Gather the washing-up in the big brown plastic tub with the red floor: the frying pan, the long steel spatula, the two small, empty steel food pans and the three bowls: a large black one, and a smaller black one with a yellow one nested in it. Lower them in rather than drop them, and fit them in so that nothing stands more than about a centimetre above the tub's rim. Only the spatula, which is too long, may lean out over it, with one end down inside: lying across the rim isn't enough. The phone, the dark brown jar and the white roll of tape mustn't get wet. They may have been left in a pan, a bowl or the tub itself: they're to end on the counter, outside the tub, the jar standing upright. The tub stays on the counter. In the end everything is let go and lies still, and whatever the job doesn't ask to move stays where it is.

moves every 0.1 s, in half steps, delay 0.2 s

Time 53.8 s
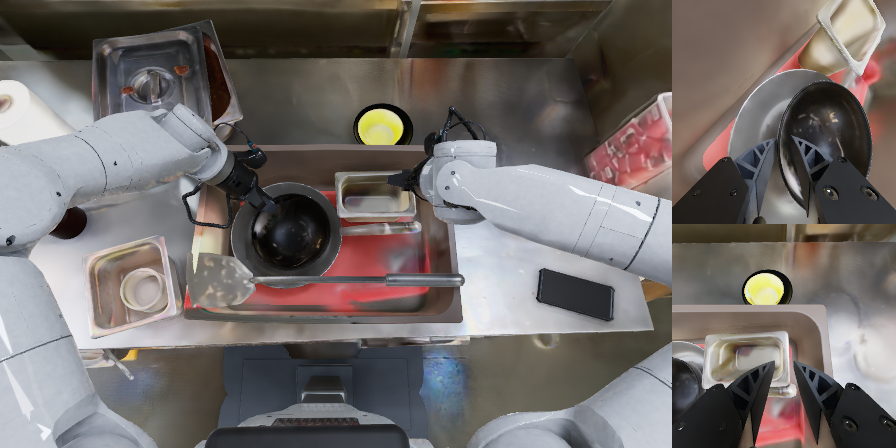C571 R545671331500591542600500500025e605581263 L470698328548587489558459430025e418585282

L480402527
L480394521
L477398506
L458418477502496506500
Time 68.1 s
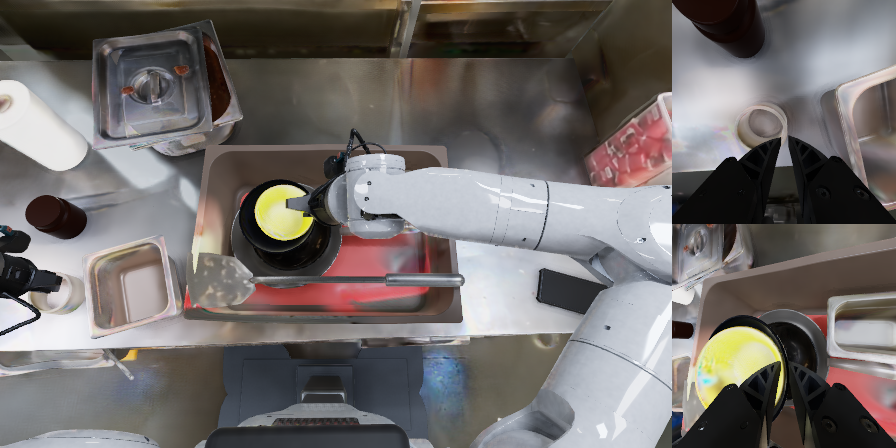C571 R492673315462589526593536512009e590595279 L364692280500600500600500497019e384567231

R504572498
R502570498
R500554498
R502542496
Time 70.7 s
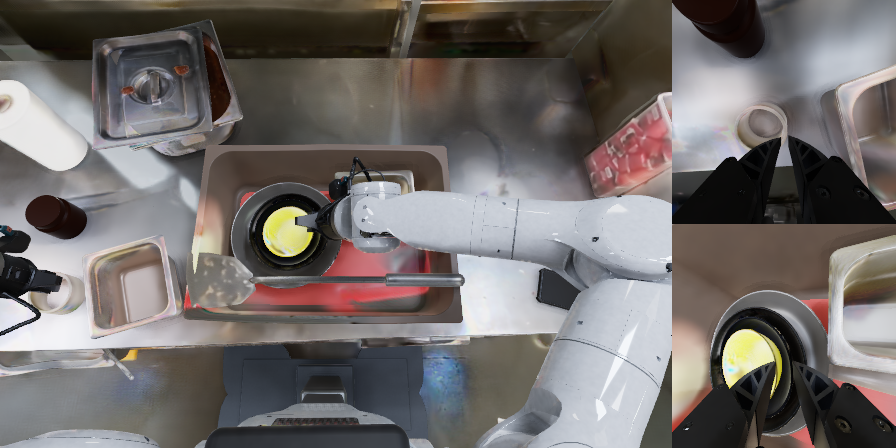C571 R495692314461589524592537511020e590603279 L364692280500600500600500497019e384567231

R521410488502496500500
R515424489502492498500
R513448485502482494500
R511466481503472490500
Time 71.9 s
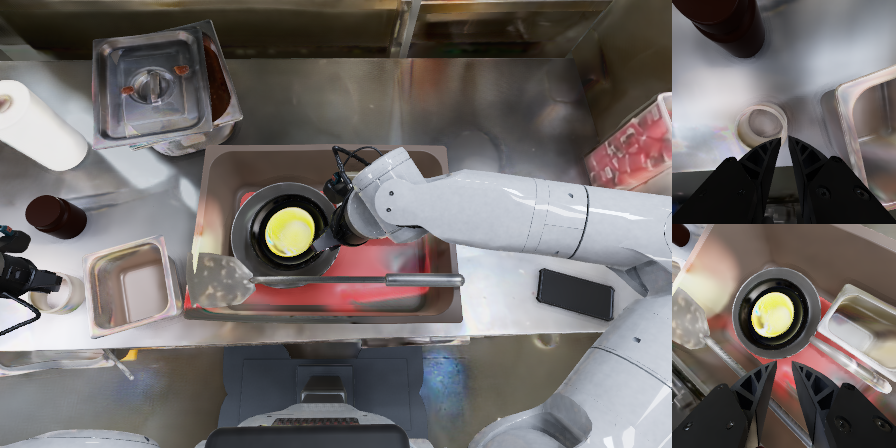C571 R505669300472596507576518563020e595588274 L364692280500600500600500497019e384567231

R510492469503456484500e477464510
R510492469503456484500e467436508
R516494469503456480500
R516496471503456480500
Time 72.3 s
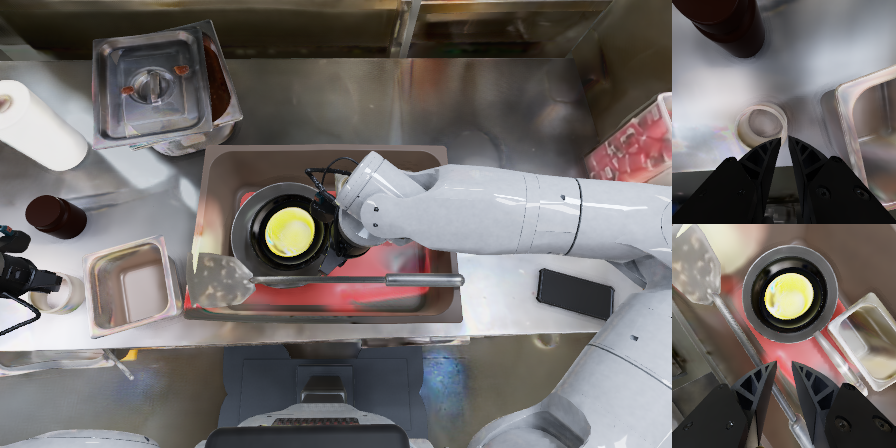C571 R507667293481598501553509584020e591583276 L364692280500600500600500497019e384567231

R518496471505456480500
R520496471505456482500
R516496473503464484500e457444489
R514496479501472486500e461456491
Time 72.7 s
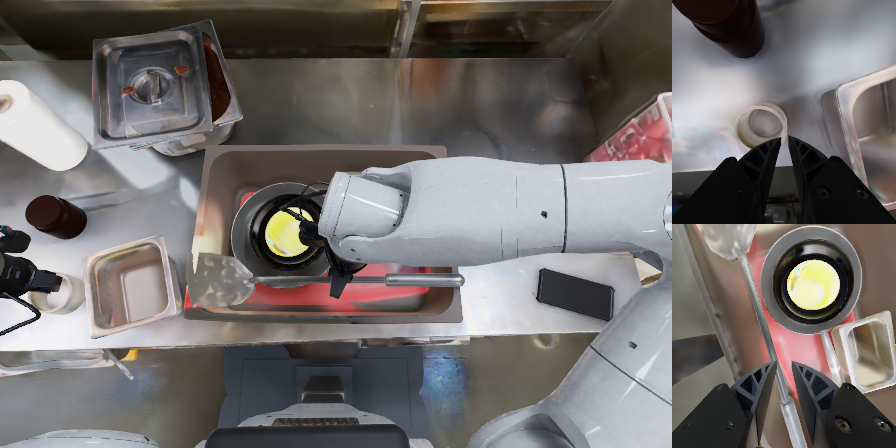C571 R509666287494600500523502597020e582567275 L364692280500600500600500497019e384567231

R511498487501478490500
R507500488503484492500
R505500492500490496500e481476491
Re485478491
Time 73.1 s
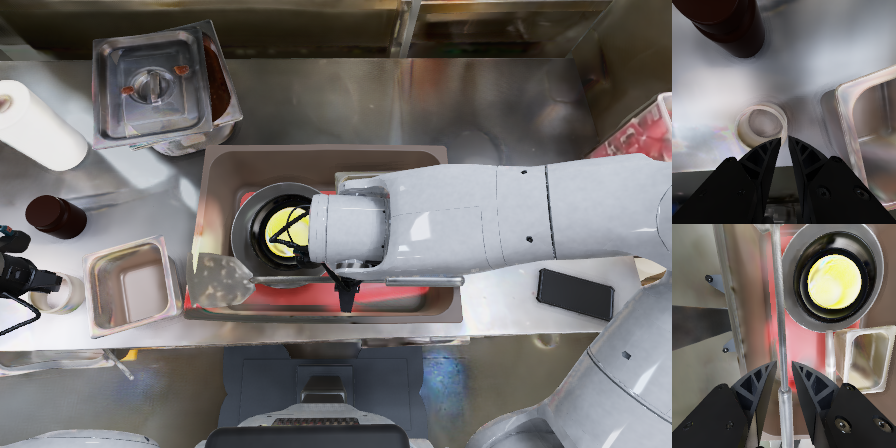C571 R512665283502600500504500600020e575559274 L364692280500600500600500497019e384567231

R506500504
R502500502
hold
hold
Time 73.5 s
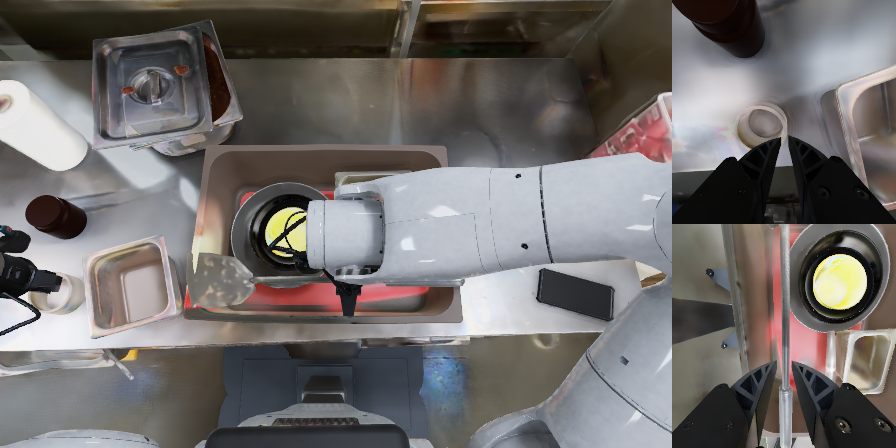C571 R512665283503600500501500600020e573557273 L364692280500600500600500497019e384567231

hold
R504516500506500502507
R510534501510498505507
R513540493e482490499
R508536495e466480499
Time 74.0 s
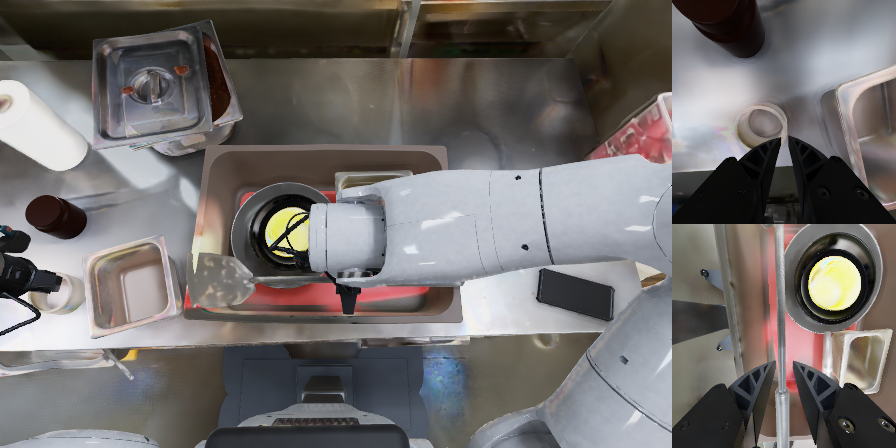C571 R512667284501600504501496600024e573557273 L364692280500600500600500497019e384567231

R508532501
R504530502
R502518498e478492500
R502506498e482484495
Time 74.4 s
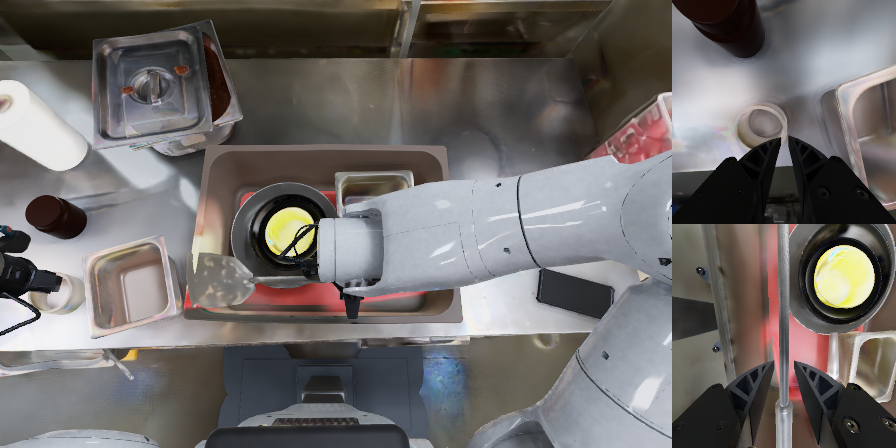C571 R513675283501600505500495600026e569556274 L364692280500600500600500497019e384567231

R504500500
hold
hold
hold
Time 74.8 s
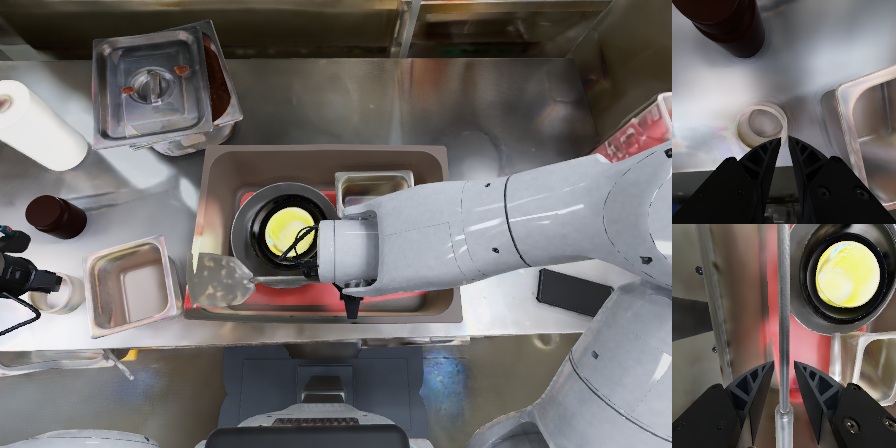C571 R513676283501600505500495600026e566555274 L364692280500600500600500497019e384567231

R500500498500500500474
R500500498500500500474
R500500500500500500489
R500500500500500500491
R500500500500500500491
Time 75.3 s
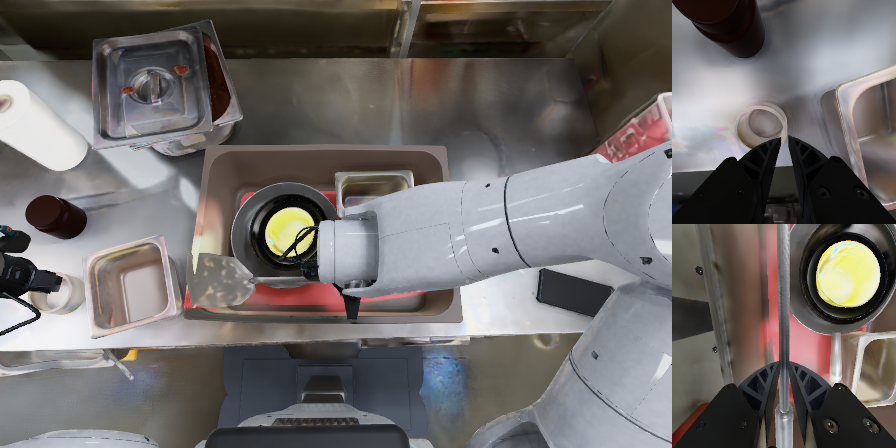C571 R513676283501600505500495600010e566555273 L364692280500600500600500497019e384567231

R500500500500500500491
R500480500
R500458500498502500491
R498428504496502500491e500446450
R495410508496504500491e495434433
R484422523502510500491
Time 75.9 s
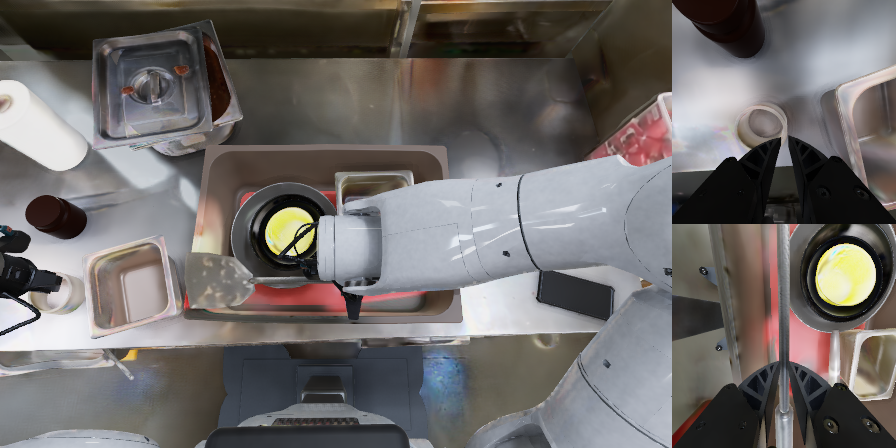C571 R514670282502600502501498600010e567552270 L364692280500600500600500497019e384567231

R474440524502516504491
R458464529499524508491
R445482538501532512491e447478486
R434490545501538514491e433478489
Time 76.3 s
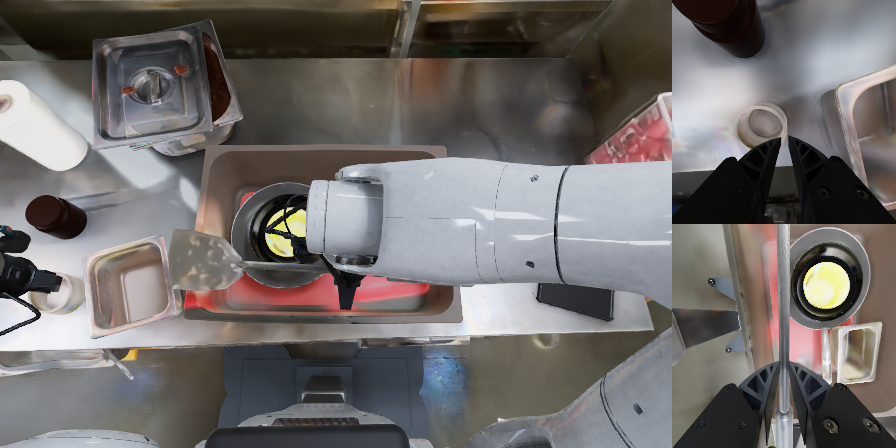C571 R510656284500600499510501599010e565543262 L364692280500600500600500497019e384567231

R436490553503542512491
R428492555503544514491
R426492551501544516491
R428492551501544516491
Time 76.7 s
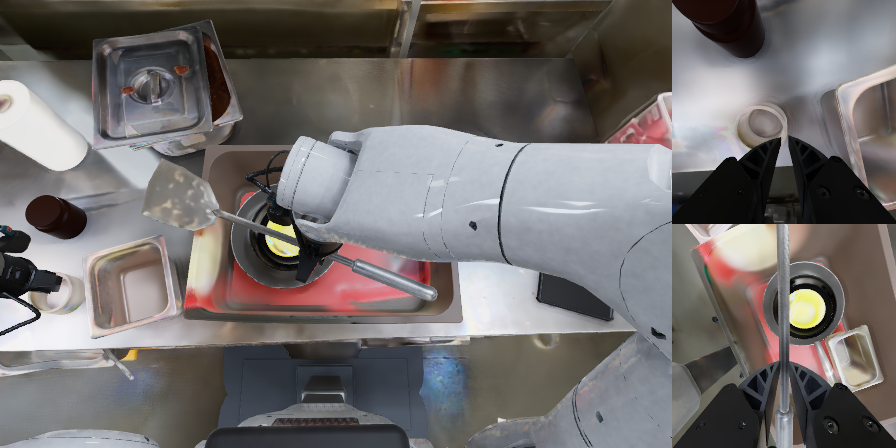C571 R496654293489599500539504592010e555541261 L364692280500600500600500497019e384567231

R428492551501544516491
R428492551501544514491
R428492551501544514491
R426492551501542516491
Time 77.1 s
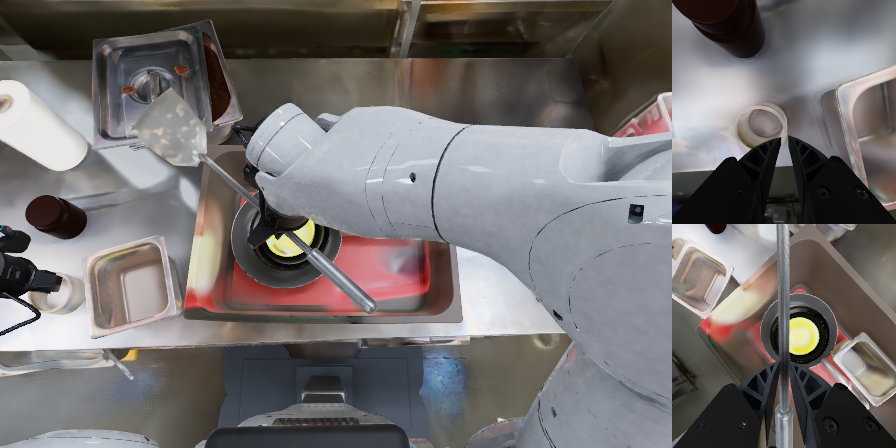C571 R480653302478597505567511574010e546543264 L364692280500600500600500497019e384567231

R428492551501542516491
R415484542496546524491e605710648
R408480545494552528491e545678600
R414480550492554525492e496626556
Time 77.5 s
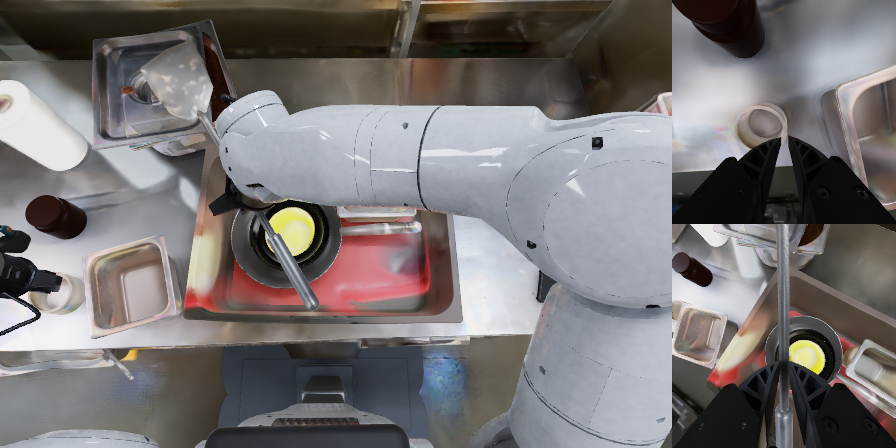C571 R467653312474595515584515553010e548556276 L364692280500600500600500497019e384567231

R427488539495542520492
R444510526501528514492
R462532521503520510492e477556512
R479570512506512504492e489578515
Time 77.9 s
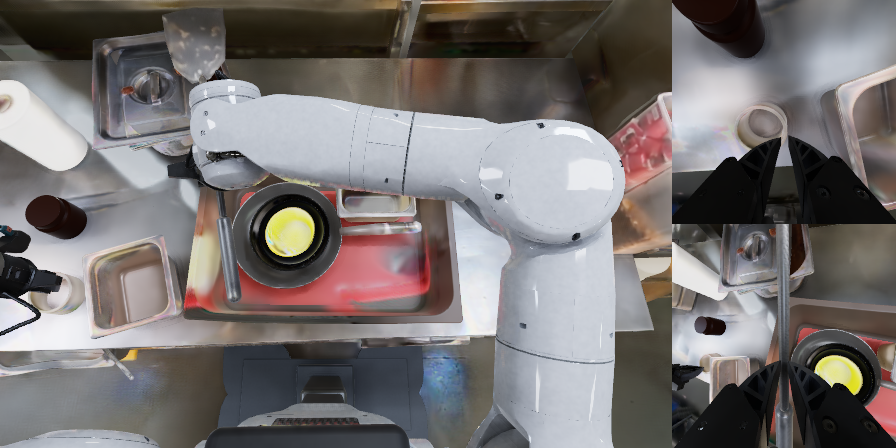C571 R452651321466591523593529522009e550580288 L364692280500600500600500497019e384567231

R486594503506506504492
R494600496506502502492
R500598496506500500492e496568504
R500574496e498562502
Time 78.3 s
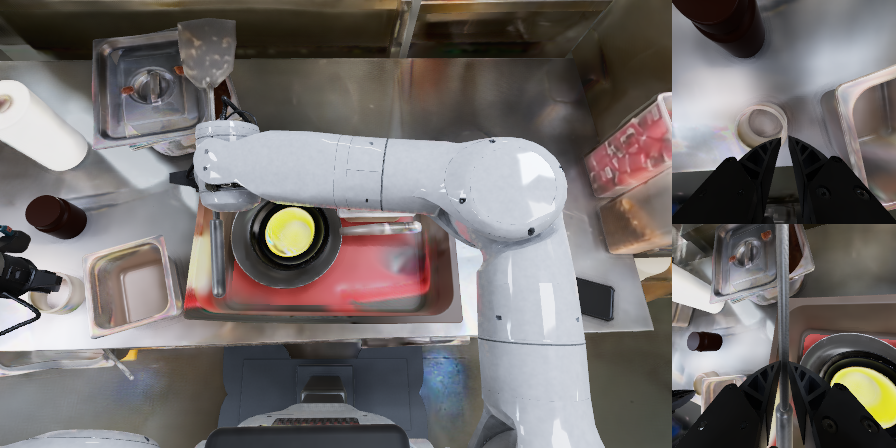C571 R447666324464588531593532516009e546592290 L364692280500600500600500497019e384567231

R500552496500502500492
R500520504
R500506500
hold
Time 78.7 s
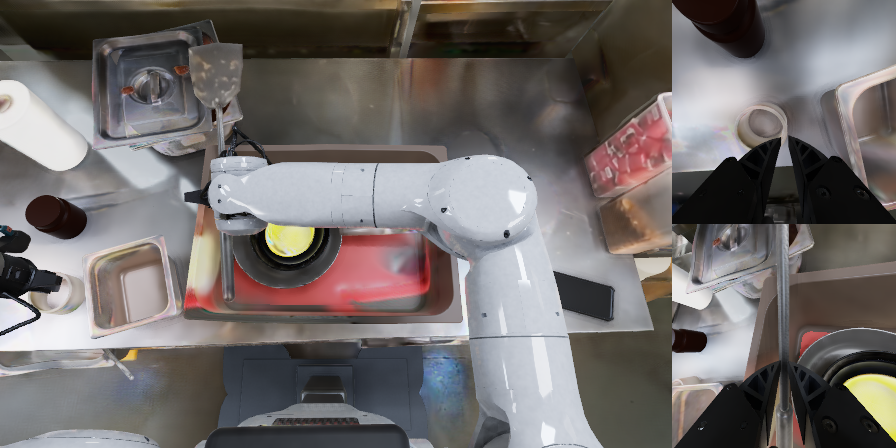C571 R448679323465587534594531516009e546601290 L364692280500600500600500497019e384567231

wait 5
R498512500
R498526500502500502492
R500532496
R502528496
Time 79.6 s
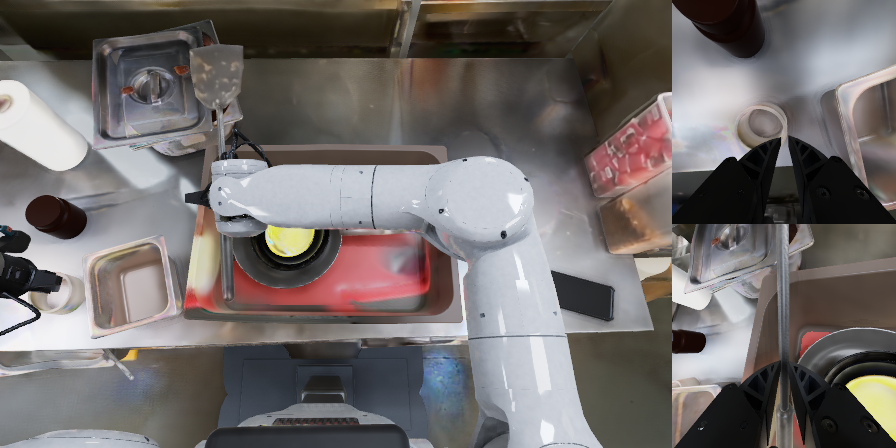C571 R447680324465587534593532516009e546602290 L364692280500600500600500497019e384567231

R500524498
R500524498
R502518498
R502508498
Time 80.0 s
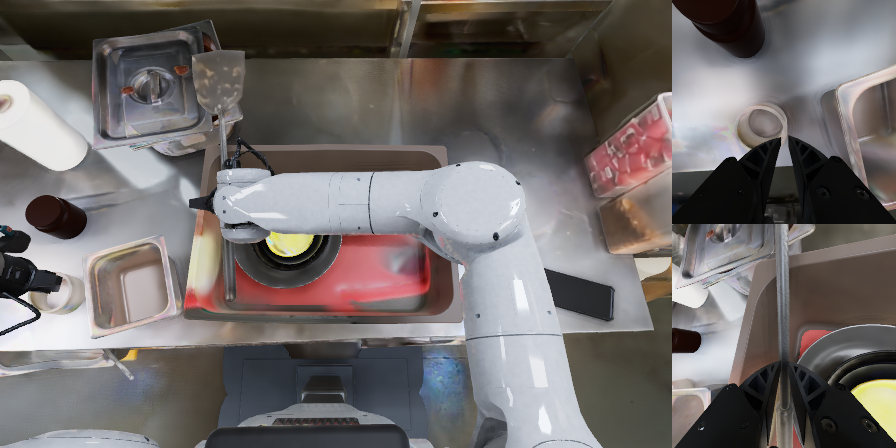C571 R447686323464586535593532517009e545605290 L364692280500600500600500497019e384567231

hold
hold
hold
hold
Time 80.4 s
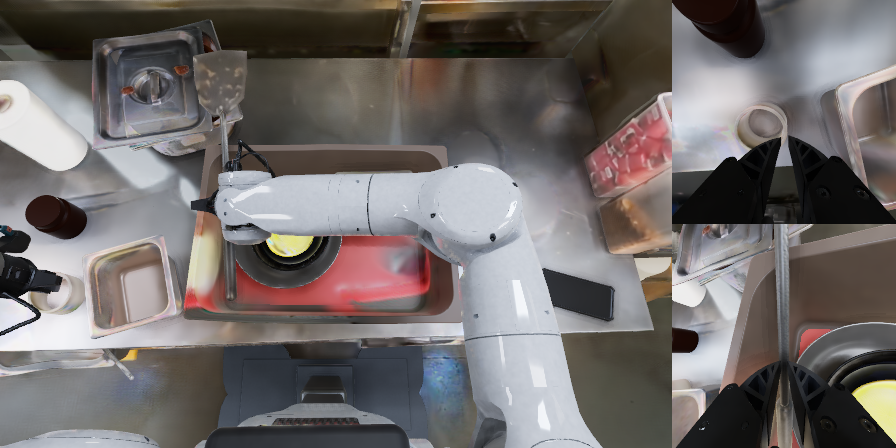C571 R447687323464587535593532517008e545606290 L364692280500600500600500497019e384567231

R502506498
R502508498
R502510500
R500500500
R500500500
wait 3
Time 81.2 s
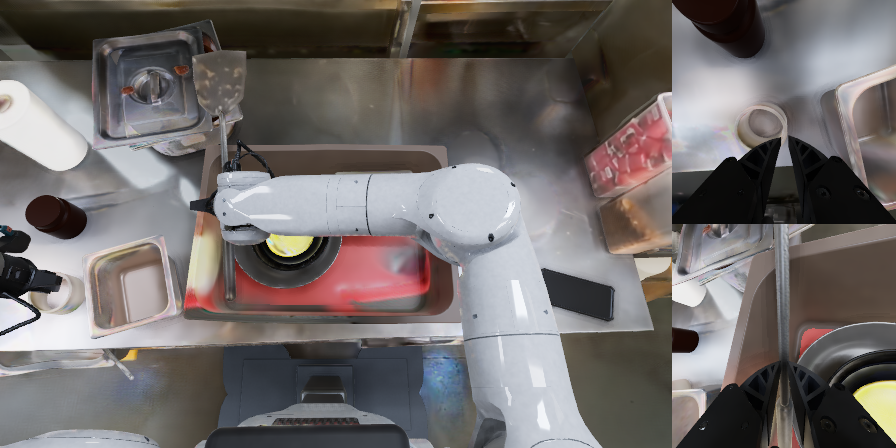C571 R447687323464587534593532517008e544606290 L364692280500600500600500497019e384567231

hold
R502500500500500500519 L508478497504494500518
R502500500500500500519 L519454493506490498518
R509482493500500500513 L541432489512480499510
R517460483 L561424483518468497500
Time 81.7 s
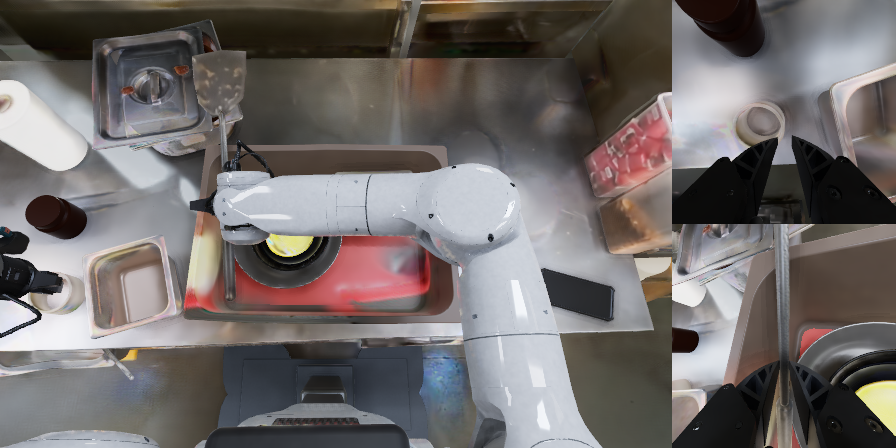C571 R447687323464587534593532517019e545605290 L366689279501600501600499500032e386564229

R522436478 L568442479520468496500
R524426476 L560466480518472497500
R534436480 L550484482512478497500
R543452483 L537492487510484499500
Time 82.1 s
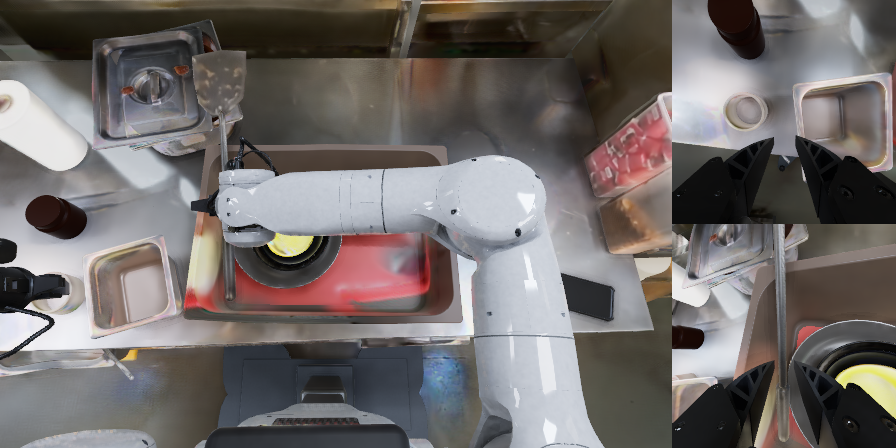C571 R451678320465587534593532516026e550601290 L378678276502599513598496521037e393551220

R578466482 L519496493506492498500
R604470480e614494480 L506498496
R624476481e629498468
R626478475
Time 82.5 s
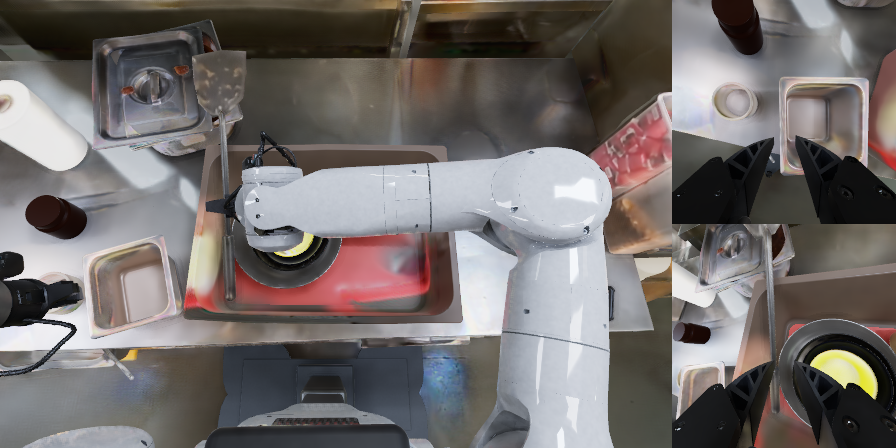C571 R463669316464587534593532517026e564595289 L384676274502598519595493530037e396547215

R628480477
R628482477
R630482478
R630482478
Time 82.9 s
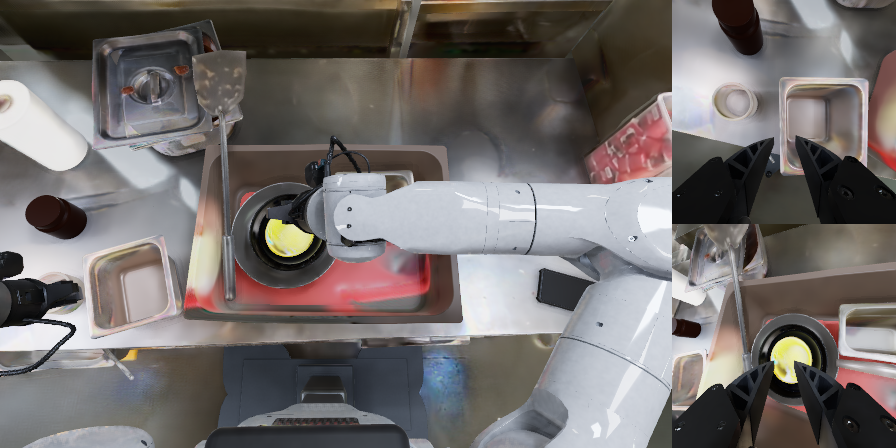C571 R489665311464587534593532517026e589594278 L384676274502598519595492530037e396547215

R630482478
R628482479
R628482479
R630482480
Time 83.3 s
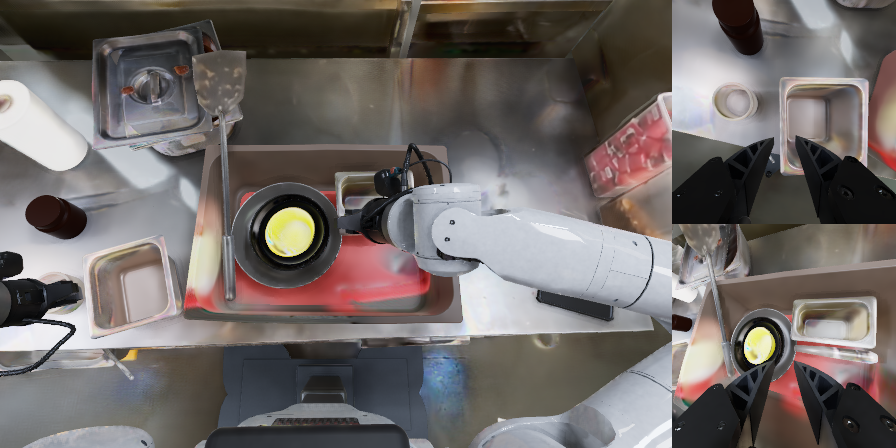C571 R516662307464587534593532518026e611594256 L384676274502598519595492530037e396547215

R630482480
R628482479
R628480481
R632480484
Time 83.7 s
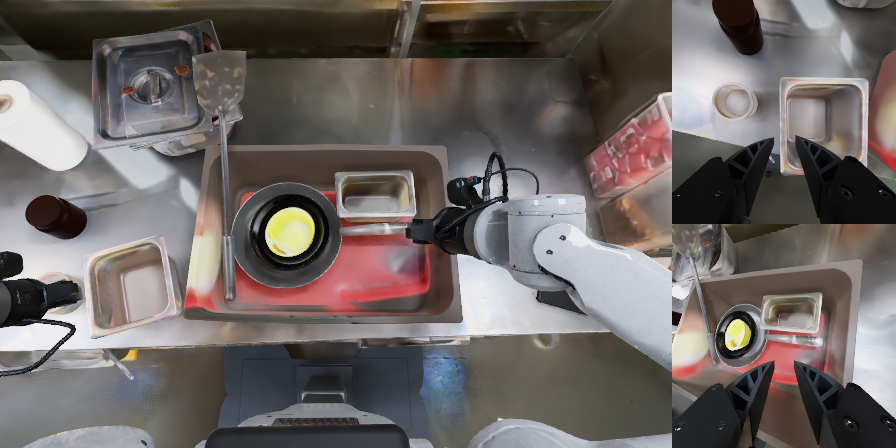C571 R543658302464587533593532518026e622599227 L384676274502598519595492530037e396547215

R623482487502506502500
R613482488
R593488485e486408449
R579492486e487428465
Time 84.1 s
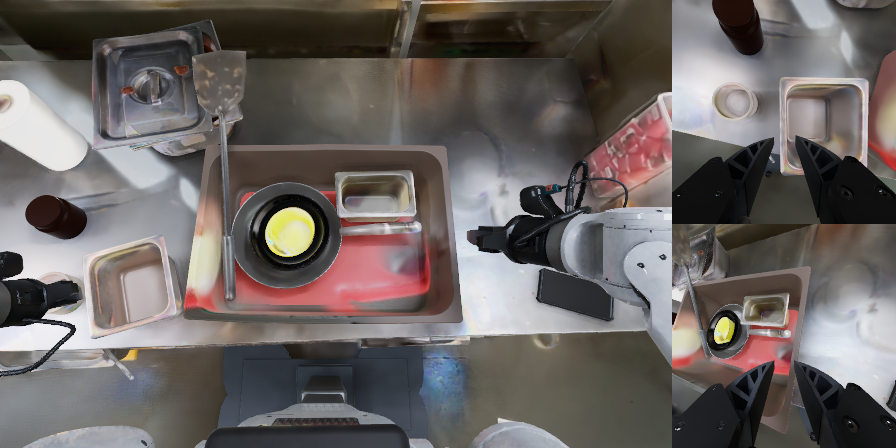C571 R566655298462586535592534517026e621600205 L384676274502598519595492530037e396547215

R541496493
R510498499
hold
hold
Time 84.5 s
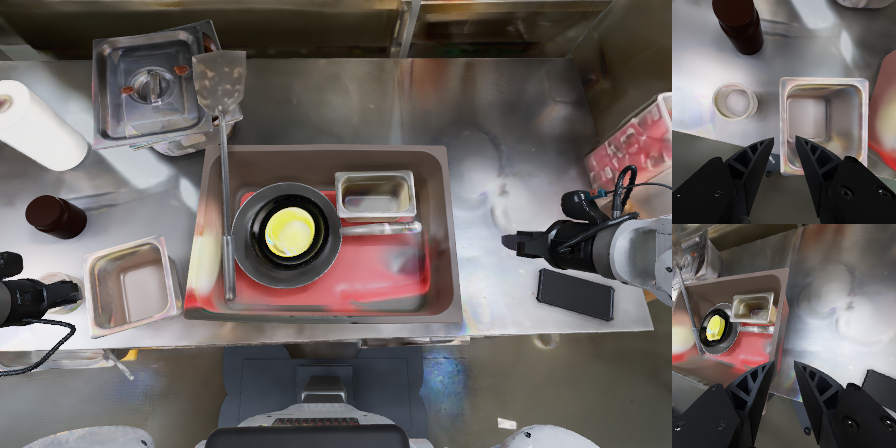C571 R578653296464587534593533516026e619589199 L384676274502598519595492530037e396548215

hold
L500520504
L500538506
L505552508
L505554510498500500500
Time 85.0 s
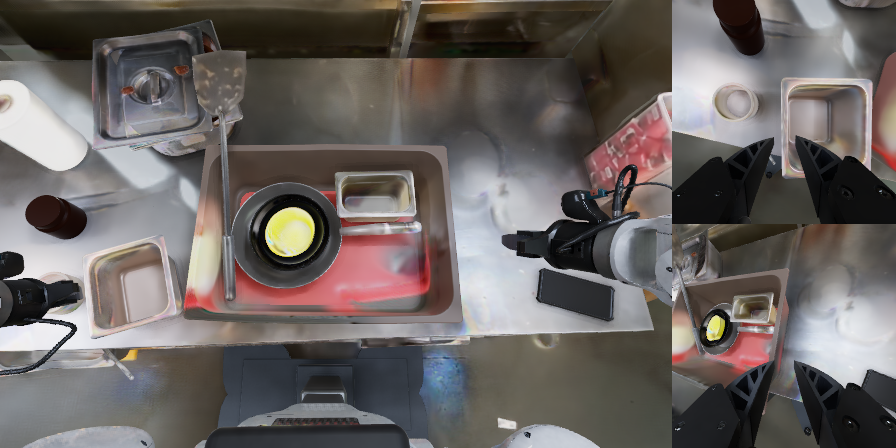C571 R578653296464587535593533516026e619589199 L384678274501598520595493530037e395549216

L505546508
L506538506
L504532506
L504530506
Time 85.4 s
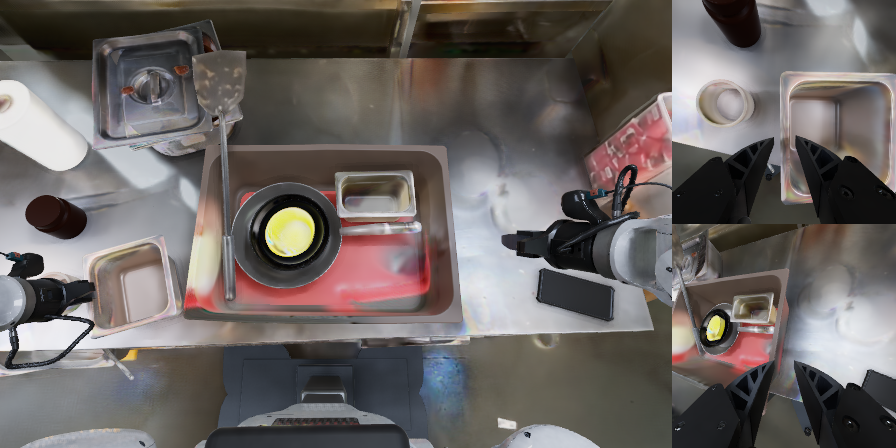C571 R578653296464587535593533516026e619589199 L384688276501598519595493530037e389556220

L504518504
L504508502
hold
hold
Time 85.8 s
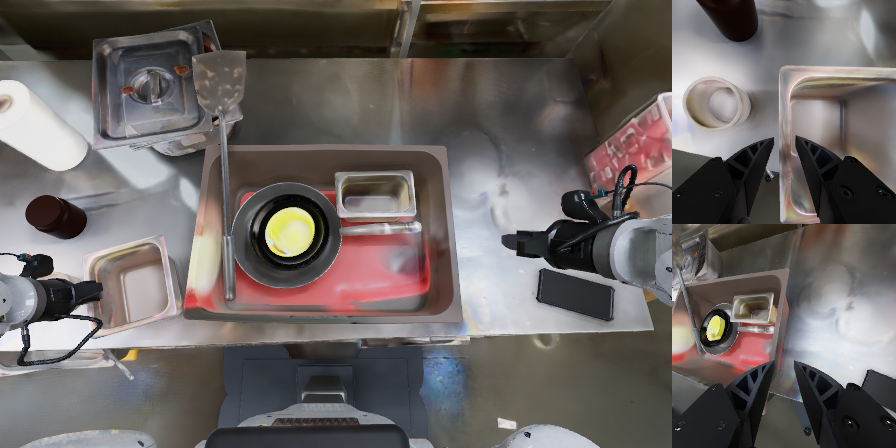C571 R578653296464587535593533516026e619589199 L384692277501598518595493530037e387560221

hold
L502502502500500500462
L500500500500500500462
L500500500500500500477
L500500500500500500487
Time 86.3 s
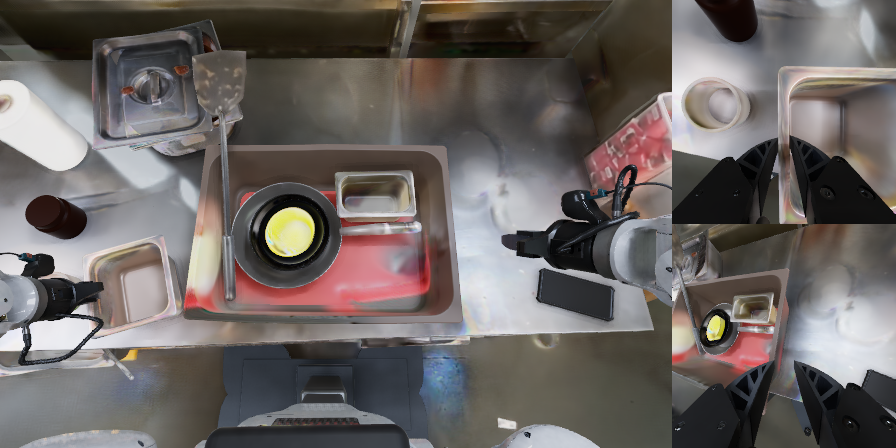C571 R578653296464587535593533516026e619589199 L384692277501598519595493530018e386560221

L500500500500500500487
L500500500500500500487
L500480500
L500460500
L500426502
L498404502
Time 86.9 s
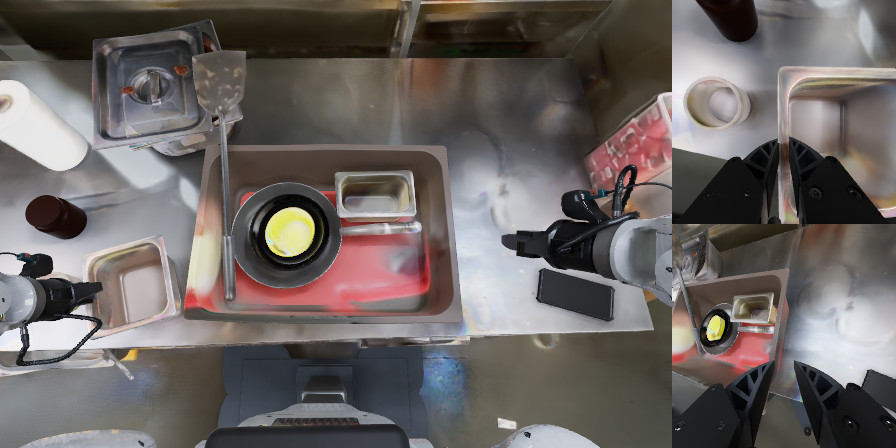C571 R578653296464587535593533516026e619589199 L384690277501598518595493530013e388558220

L494380506
L494368506
L503366512504504504490
L513370515504506504490
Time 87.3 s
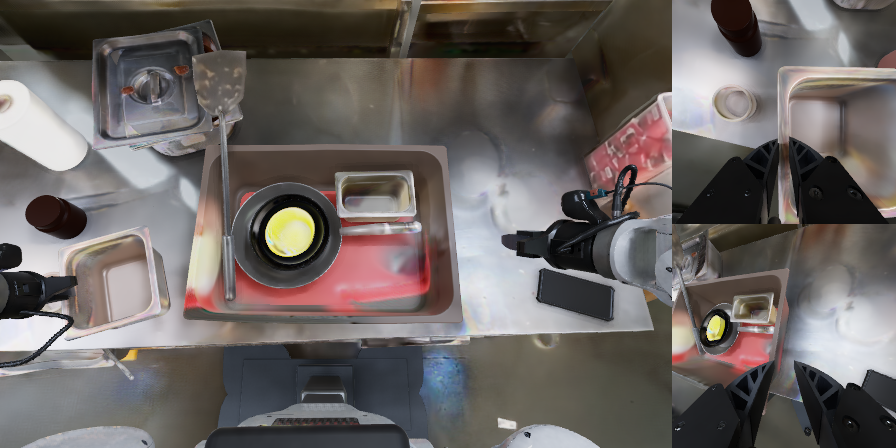C571 R578653296464587535593533516026e619589199 L385670276503599517595492530013e399546215

L539396517502514502490
L557418520502522502490
L588450525500534502490
L608470530500540504490e545474515
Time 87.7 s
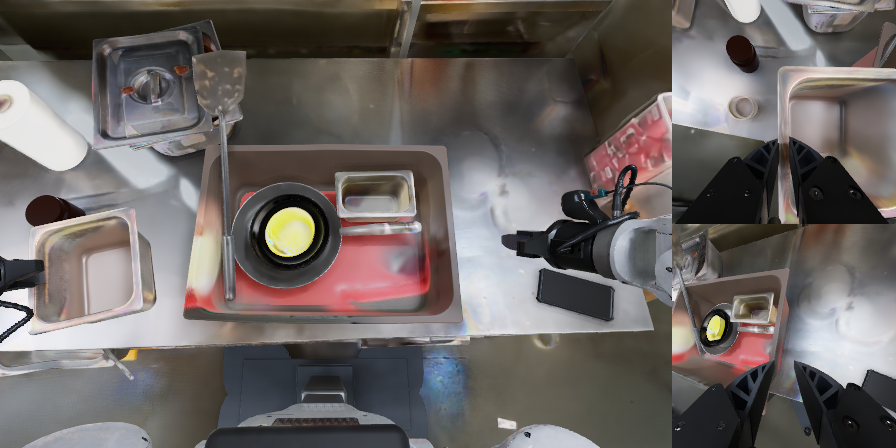C571 R578653296464587535593533516026e619589199 L391648278503599517597493523014e412536207

L624488527498544502490e546472533
L622498525496546504490
L628502526496546502490
L630502528496546502490
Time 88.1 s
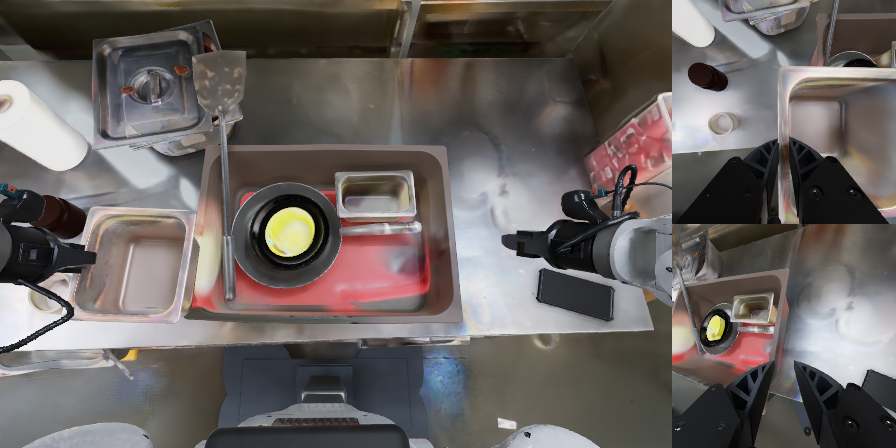C571 R578653296464587535593533516026e619589199 L413642284506599515600495494014e420532210

L628502528496546502490e540484561
L628502528496548502490e545486566
L624502527496546502490
L628502528498546500490
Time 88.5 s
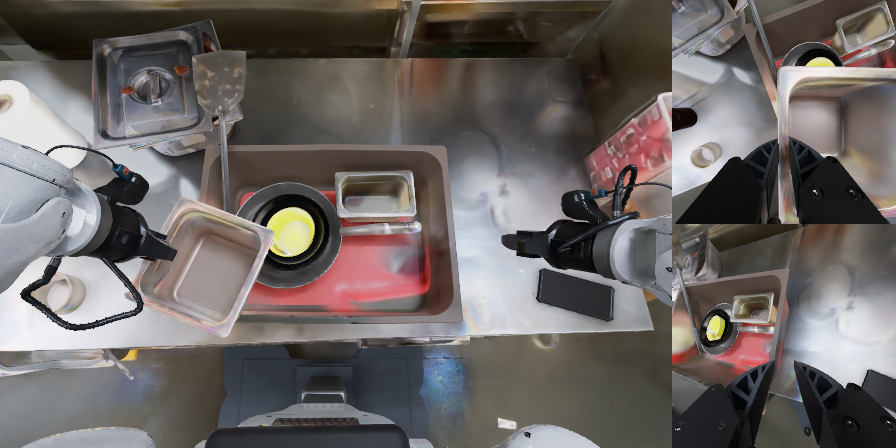C571 R578653296464587535593533516026e619589199 L440642290509599510592495462014e426529220

L630502528498546500490
L630504528498546500490
L628504528498546498490
L628504526498546498490
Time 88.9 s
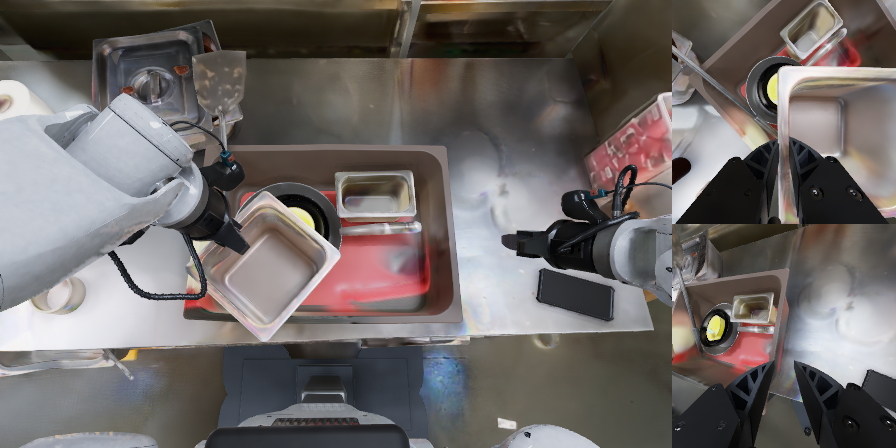C571 R578653296464587535593533516026e619589199 L467642296512599506574495433014e434529234

L630504528500546496490
L630504526500546496490
L630504526498546496490
L630504526498546496490
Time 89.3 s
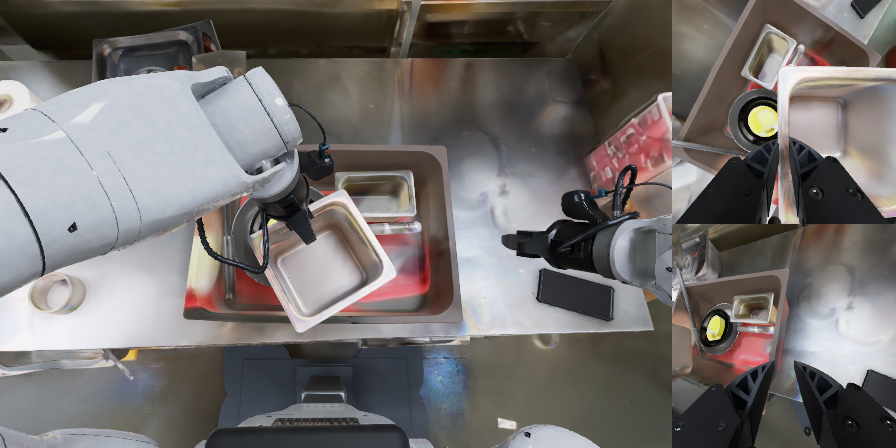C571 R578653296464587535593533516026e619589199 L493642302515599502548494412014e445533248

L624516525498542496490
L619528523500540496490
L591554515500532498490
L570572509498524498490
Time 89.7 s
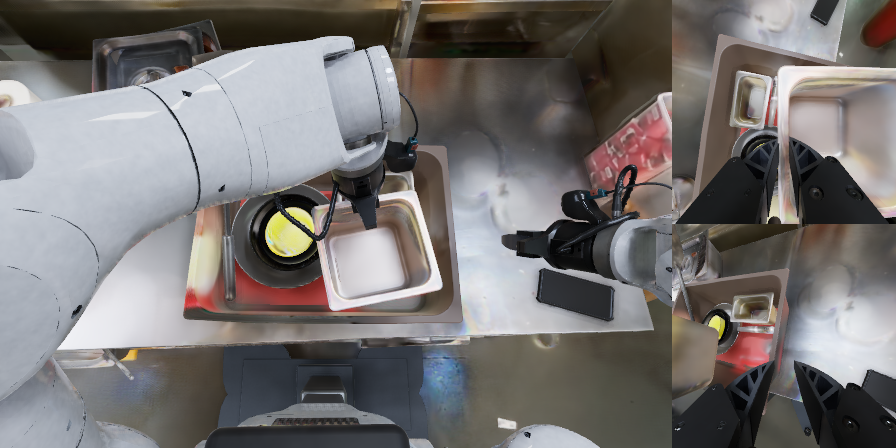C571 R578653296464587535593533516026e619589199 L519643308517598497517494402014e458541261

L540586503496514500490
L520592499498506500490e506564553
L506574498e488554547
L507548490
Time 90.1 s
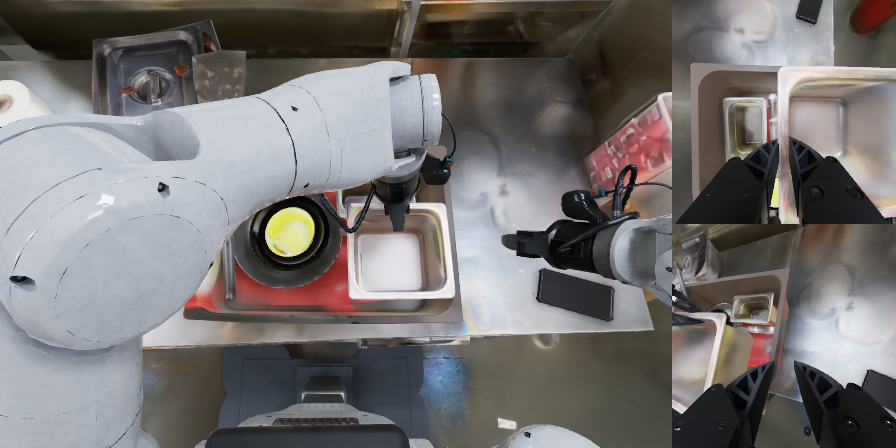C571 R578653296464587535593533516026e619589199 L531658311517598495502494400014e468552270

L504522498
L502506500
hold
hold
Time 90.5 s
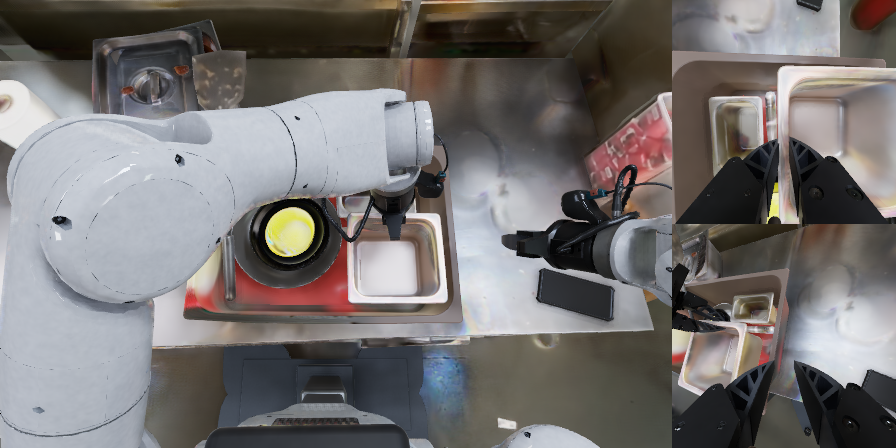C571 R578653296464587535593533516026e619589199 L532667310518598493501493400014e467559275

hold
L500514500
L500530500
L500554498
L500566498e494552532
L498572494498502502490e489560533
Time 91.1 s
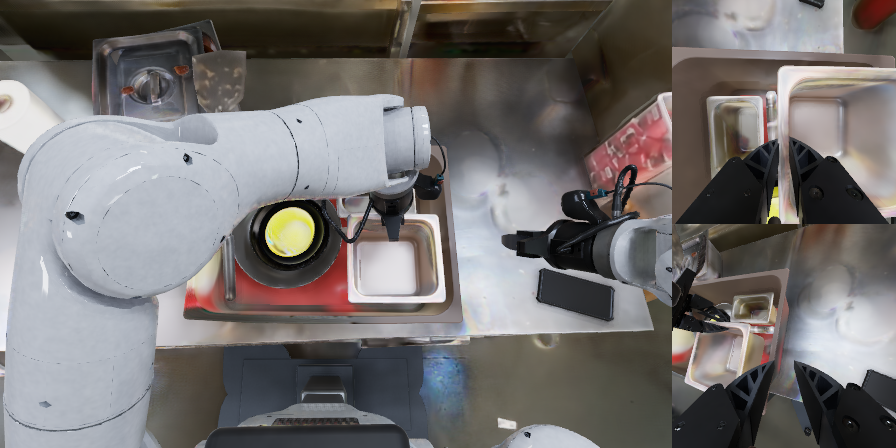C571 R578653296464587535593533516026e619589199 L532671311518598494501494400014e467561277

L505570492
L502556494
L500542494
L500530496e493530514
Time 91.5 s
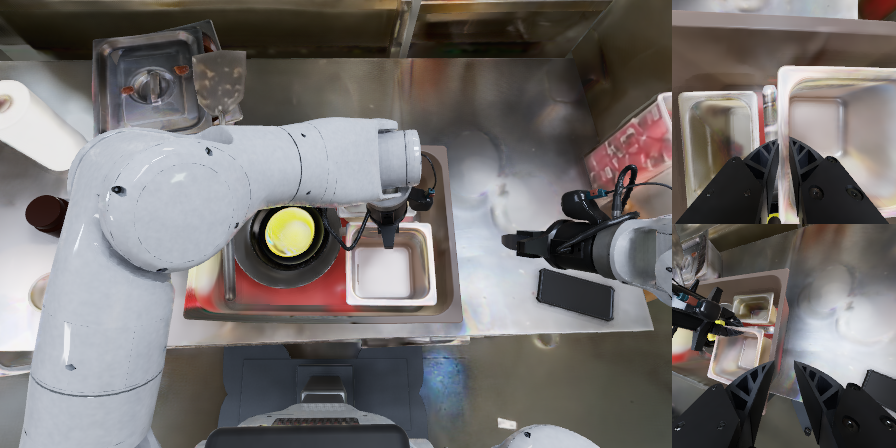C571 R578653296464587535593533516026e619589199 L532684311517598494501493400014e466571282

L500526498e491528511
L502514496
L502504498
hold
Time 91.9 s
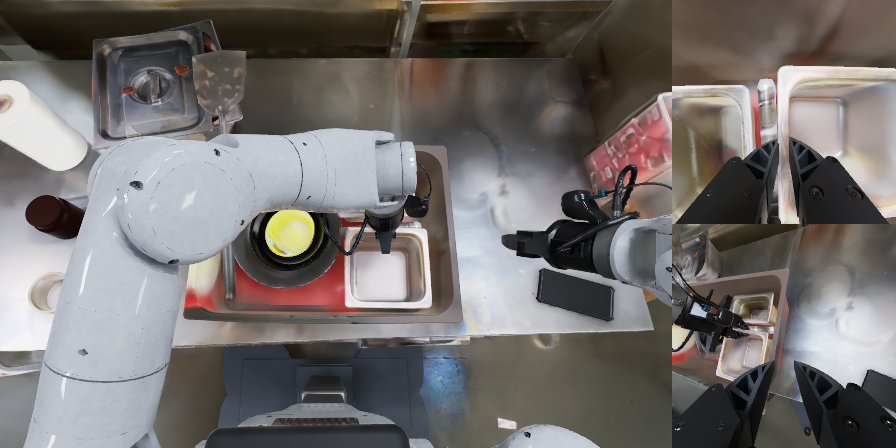C571 R578653296464587535593533516026e619589199 L532691311517598493500493400014e466576284

hold
L502498500500500500514
L502498500500500500511
L502498498500500500508
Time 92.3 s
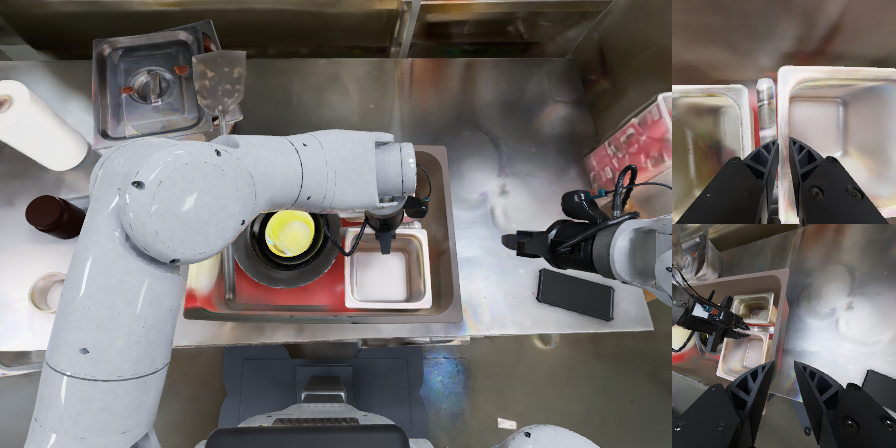C571 R578653296464587535593533516026e619589199 L532691311517598493501493400015e466577284

hold
hold
hold
L496478502
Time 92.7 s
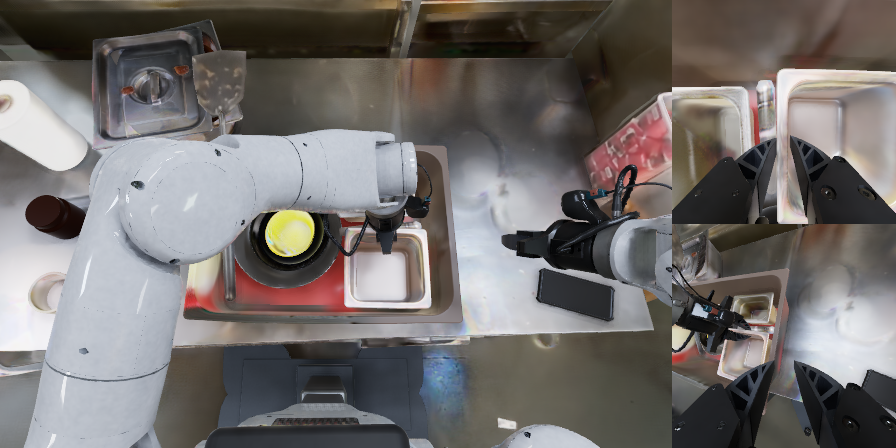C571 R578653296464587535593533516026e619589199 L532691311517598493501493400023e466576284

L492456503
L487420509
L483396509
L485386511e462436477
L485388509e466440475
